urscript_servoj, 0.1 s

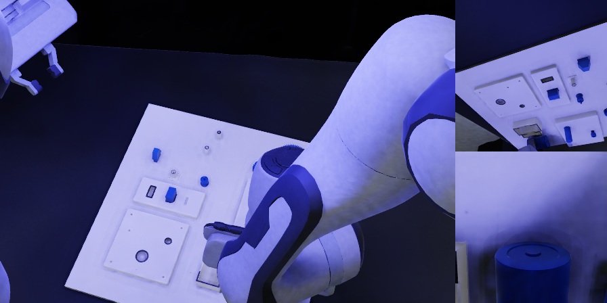R joints 6 13 34 -165 10 169 87, 218 -29 35, -21 4 -98, -20 -98 0, 41. L joints 13 14 7 -117 -25 91 20, 452 320 235, -41 -57 -71, 81 -59 1, 28. Camera -126 13 958, 54 3 -84, 5 -100 0
servoj([0.1071, 0.2334, 0.5976, -2.8782, 0.1772, 2.9417, 1.5152]) # right
rq_move(122) # right
servoj([0.2276, 0.2374, 0.1145, -2.0345, -0.4327, 1.5823, 0.3545]) # left
rq_move(164) # left

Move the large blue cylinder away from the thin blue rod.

rq_move(115) # right
servoj([0.2326, 0.2346, 0.1221, -2.0236, -0.4469, 1.5685, 0.3249]) # left
rq_move(157) # left
